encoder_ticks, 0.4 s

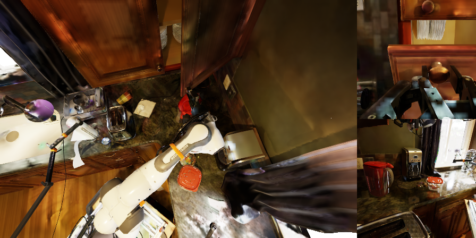R joints -4 8 -12 -89 93 108 -8, 727 43 582, 56 83 -1, 1 1 100, 31. Camera 291 -193 1324, 34 23 -91, 57 -82 0
2004,2136,1912,1039,3108,3274,1955,31

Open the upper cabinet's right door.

1903,2265,1879,1204,3125,3062,1994,0
